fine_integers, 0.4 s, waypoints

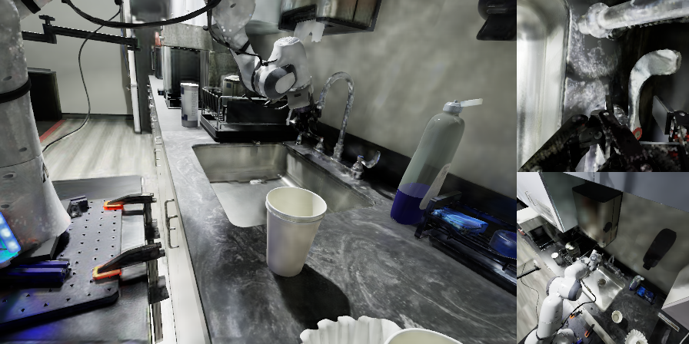R 789 264 82, 55 18 -81, 82 8 57, 45. Camera 196 -485 291, 43 81 -39, 90 -42 11
78900,26388,8213,17925,20563,7539,4451

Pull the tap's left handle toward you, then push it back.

81244,27086,5750,18093,20627,7787,3638
